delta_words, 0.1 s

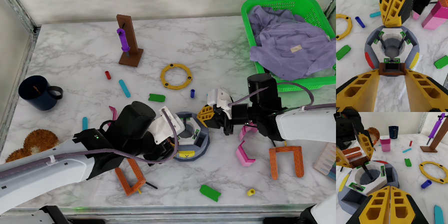R 64 633 304, -91 38 14, 15 -2 99, 0. L -28 627 231, 55 77 33, 53 -1 -85, 45. Camera 696, -4 89 45, 100 5 0

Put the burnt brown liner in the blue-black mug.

R right 4 down 9 away 1 tipnear 1 cw 1 tipright 2 L left 2 up 5 near 2 tipleft 1 close 45
